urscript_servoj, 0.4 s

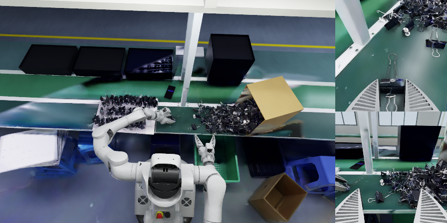R joints -129 4 9 -163 4 -16 6, 332 -266 169, 93 -1 -38, -1 -100 2, 119. L joints -1 47 69 -109 -56 49 -9, 529 -34 29, 30 -57 -77, -89 -46 0, 51. Camera -164 -5 1422, 48 1 -88, 4 -100 1
servoj([-2.2458, 0.0688, 0.1516, -2.8438, 0.0778, -0.2808, 0.1083]) # right
rq_move(2) # right
servoj([-0.0147, 0.8289, 1.2070, -1.8986, -0.9799, 0.8500, -0.1562]) # left
rq_move(146) # left

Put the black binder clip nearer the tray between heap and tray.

servoj([-0.0135, 0.8287, 1.2093, -1.8960, -0.9748, 0.8460, -0.1594]) # left
rq_move(89) # left
